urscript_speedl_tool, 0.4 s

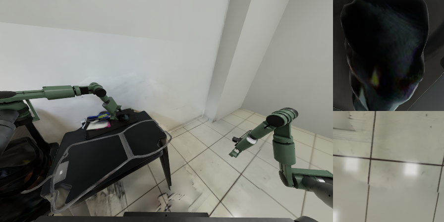R 449 541 408, -1 96 29, 75 -19 63, 75. L -434 467 723, 6 91 40, 15 -41 90, 73. Base. Camera 536, 0 50 87, 100 0 0

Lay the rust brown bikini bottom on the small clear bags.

speedl(in_tool([0.000, 0.000, 0.000, 0.00, 0.00, 0.00]), a=5) # right
rq_move(0) # right
speedl(in_tool([-0.001, 0.001, -0.034, 0.00, 0.01, 0.00]), a=5) # left
rq_move(0) # left
set_base([0.000, 0.000, 0.000])
